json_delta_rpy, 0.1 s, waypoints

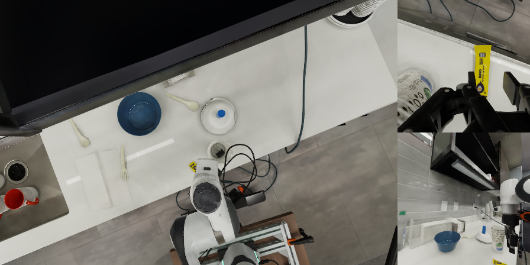R 403 47 95, -2 1 -100, -43 90 2, 38. Camera 547 25 1013, 4 -1 -100, -28 -96 0

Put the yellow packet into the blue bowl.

{"arm": {"position": {"x": 3.6, "y": 3.3, "z": -22.7}, "rotation": {"roll": -0.3, "pitch": -0.9, "yaw": -0.9}, "grip": 0.44}}
